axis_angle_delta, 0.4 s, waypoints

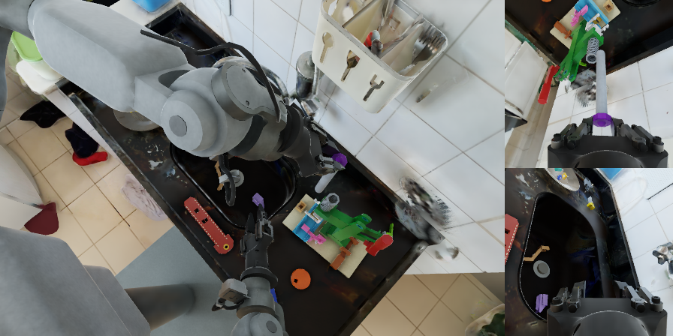R 406 -48 317, 59 65 -48, 67 -7 74, 43. L 535 -119 585, 54 -43 -73, 58 81 -5, 27. Camera 293 -157 1080, 23 25 -94, 73 -68 0

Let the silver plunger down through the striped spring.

right position: 0.0 0.0 0.0; gripper: 4.4
left position: 0.5 -2.5 0.1; rotation: 0.25 -0.66 -0.71 2.8; gripper: 0.0
